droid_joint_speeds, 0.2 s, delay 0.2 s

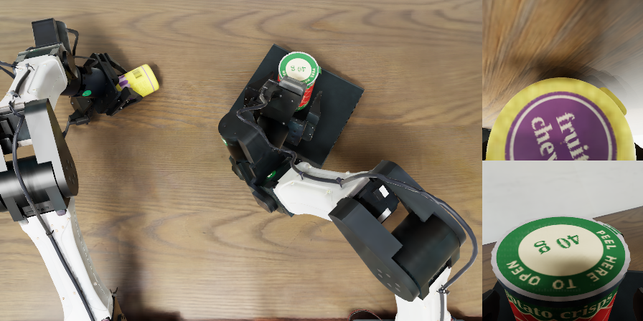R joints 44 116 58 34 68 24, 428 -59 148, 89 -44 -16, -44 -90 2, 89. L joints 13 134 97 -39 38 -111, 496 261 32, 32 -55 -77, 86 50 0, 59. Camera 22 39 913, 33 0 -94, -1 -100 0

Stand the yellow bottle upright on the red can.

[0.11, -0.12, 0.03, -0.37, 0.11, 0.21, 0.00, 0.00, 0.00, 0.00, 0.00, 0.01, 0.00, 0.41]
